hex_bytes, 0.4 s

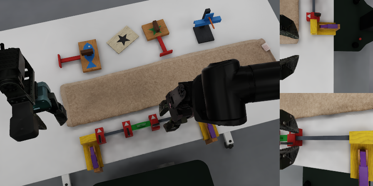R 75 803 198, -26 96 -7, 25 0 -97, 31. L -251 717 163, 5 97 -24, -97 -1 -25, 41. Camera 856, 0 94 34, 100 0 0

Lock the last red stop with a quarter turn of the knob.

77C8417FF7F27FD7FDCF07F287F7E98008008008E6
